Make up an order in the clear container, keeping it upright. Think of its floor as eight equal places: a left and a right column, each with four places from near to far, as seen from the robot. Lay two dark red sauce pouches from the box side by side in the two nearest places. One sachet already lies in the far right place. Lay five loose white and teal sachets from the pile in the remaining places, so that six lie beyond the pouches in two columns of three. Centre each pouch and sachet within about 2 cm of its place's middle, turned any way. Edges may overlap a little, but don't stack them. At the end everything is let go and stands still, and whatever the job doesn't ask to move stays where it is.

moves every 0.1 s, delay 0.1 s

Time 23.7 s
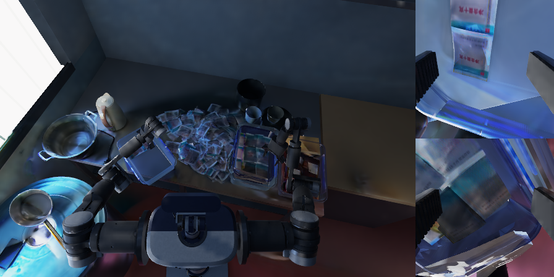C559 R592805396498600494569496427074e609780351 L407822433471595514566530431072e382769364

L565494480501492488500e537511494
L566498479501491488500e537512492
L567501478500491487500
L565500478500492487500
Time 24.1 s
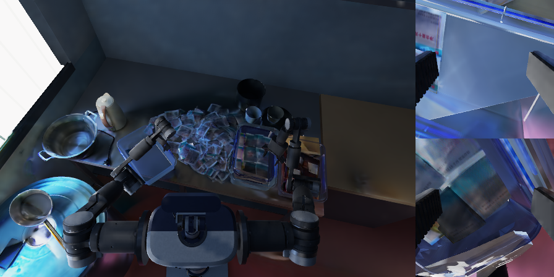C559 R592805396498600494569496427074e609780351 L433819425486598513579519442072e396772362

L565501478500492487500
L566502478500492488500e523507491
L563509481500492489500e517506492
L558515485501493490500
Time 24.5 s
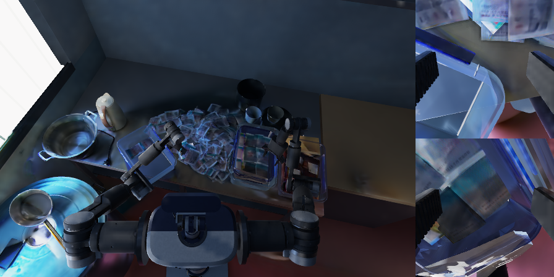C559 R592805396498600494569496427074e609780351 L459820417502599512589504454072e407776358

L541525492500496493500
L526533498500498496500e497505497
L511527501e488499505
L500518503
